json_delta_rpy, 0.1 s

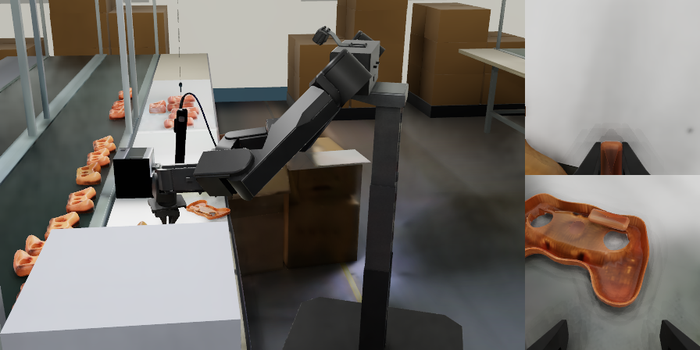R 578 17 31, 9 81 -58, 99 -11 0, 56. L 610 282 15, 10 -13 -99, -79 -62 0, 13. Base. Camera -121 1827 797, 25 -90 -34, -96 -27 0

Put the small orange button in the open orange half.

{"left": {"position": {"x": 3.7, "y": -6.6, "z": 13.3}, "rotation": {"roll": 0.4, "pitch": -0.7, "yaw": 2.6}, "grip": 0.07}}
